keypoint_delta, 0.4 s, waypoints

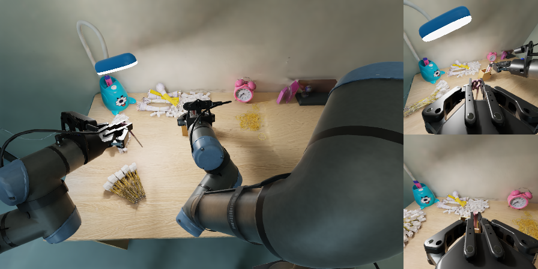R -24 614 498, -15 50 85, 99 2 16, 13. L -228 528 372, 42 46 78, 90 -11 -43, 22. Camera 775, 1 84 54, 100 -1 0

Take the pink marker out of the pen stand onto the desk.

R501393514517533479491533475 L500500500480502509520498490
